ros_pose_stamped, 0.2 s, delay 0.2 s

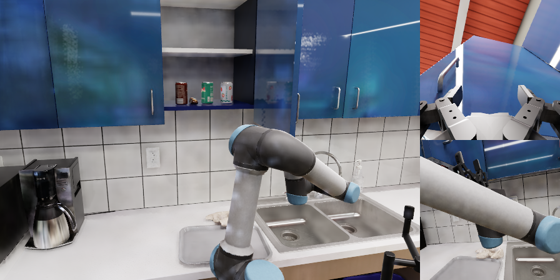R 276 -191 596, 6 16 99, 95 -31 -1, 79. Camera -686 313 784, 95 -20 -22, -21 -98 0
pose: {position: {x: 0.2756, y: -0.1911, z: 0.5959}, orientation: {x: -0.073, y: -0.046, z: -0.805, w: 0.587}}
gripper: {position: 0.0787}

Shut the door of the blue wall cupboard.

pose: {position: {x: 0.2767, y: -0.1532, z: 0.5988}, orientation: {x: -0.086, y: -0.054, z: -0.829, w: 0.550}}
gripper: {position: 0.0789}
